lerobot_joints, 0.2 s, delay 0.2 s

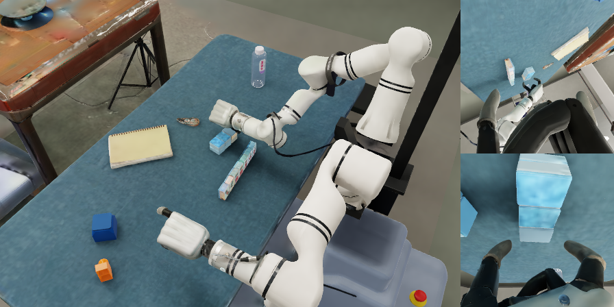R joints 80 -126 38 -50 -1 83 -102, 477 -142 57, -3 -54 -84, 100 -5 0, 70, tips 19 86 133, 13 146 138, -7 84 84, -21 82 75, -38 86 70. L joints -4 -67 -3 -106 84 87 9, 328 350 206, 47 -70 -54, 86 23 45, 101, tips 28 66 142, 32 156 142, 37 80 84, 47 79 68, 61 80 57. Camera -64 765 1093, 34 -57 -75, -86 -50 -1
{"right_j1.pos": 80.4, "right_j2.pos": -125.7, "right_j3.pos": 37.6, "right_j4.pos": -49.7, "right_j5.pos": -1.3, "right_j6.pos": 82.6, "right_j7.pos": -102.4, "right_grip.pos": 67, "right_thumb_x.pos": 18.7, "right_thumb_y.pos": 85.6, "right_thumb_z.pos": 133.0, "right_index_x.pos": 12.6, "right_index_y.pos": 146.4, "right_index_z.pos": 138.5, "right_middle_x.pos": -6.6, "right_middle_y.pos": 84.2, "right_middle_z.pos": 84.5, "right_ring_x.pos": -21.2, "right_ring_y.pos": 82.4, "right_ring_z.pos": 74.8, "right_little_x.pos": -37.9, "right_little_y.pos": 86.0, "right_little_z.pos": 70.4, "left_j1.pos": -4.2, "left_j2.pos": -67.1, "left_j3.pos": -2.8, "left_j4.pos": -105.7, "left_j5.pos": 84.4, "left_j6.pos": 87.0, "left_j7.pos": 8.6, "left_grip.pos": 100, "left_thumb_x.pos": 27.6, "left_thumb_y.pos": 66.0, "left_thumb_z.pos": 142.5, "left_index_x.pos": 32.5, "left_index_y.pos": 155.8, "left_index_z.pos": 141.5, "left_middle_x.pos": 37.2, "left_middle_y.pos": 80.3, "left_middle_z.pos": 83.5, "left_ring_x.pos": 46.7, "left_ring_y.pos": 79.1, "left_ring_z.pos": 67.5, "left_little_x.pos": 60.8, "left_little_y.pos": 79.8, "left_little_z.pos": 56.7}

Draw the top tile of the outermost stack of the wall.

{"right_j1.pos": 83.2, "right_j2.pos": -127.8, "right_j3.pos": 32.7, "right_j4.pos": -43.2, "right_j5.pos": 2.9, "right_j6.pos": 78.9, "right_j7.pos": -98.2, "right_grip.pos": 65, "right_thumb_x.pos": 18.7, "right_thumb_y.pos": 85.6, "right_thumb_z.pos": 133.0, "right_index_x.pos": 12.6, "right_index_y.pos": 146.4, "right_index_z.pos": 138.4, "right_middle_x.pos": -6.6, "right_middle_y.pos": 84.2, "right_middle_z.pos": 84.5, "right_ring_x.pos": -21.2, "right_ring_y.pos": 82.4, "right_ring_z.pos": 74.8, "right_little_x.pos": -37.9, "right_little_y.pos": 86.0, "right_little_z.pos": 70.4, "left_j1.pos": -4.2, "left_j2.pos": -67.1, "left_j3.pos": -2.8, "left_j4.pos": -105.7, "left_j5.pos": 84.4, "left_j6.pos": 87.0, "left_j7.pos": 8.6, "left_grip.pos": 100, "left_thumb_x.pos": 27.6, "left_thumb_y.pos": 66.0, "left_thumb_z.pos": 142.5, "left_index_x.pos": 32.5, "left_index_y.pos": 155.8, "left_index_z.pos": 141.5, "left_middle_x.pos": 37.2, "left_middle_y.pos": 80.3, "left_middle_z.pos": 83.5, "left_ring_x.pos": 46.7, "left_ring_y.pos": 79.1, "left_ring_z.pos": 67.5, "left_little_x.pos": 60.8, "left_little_y.pos": 79.8, "left_little_z.pos": 56.7}
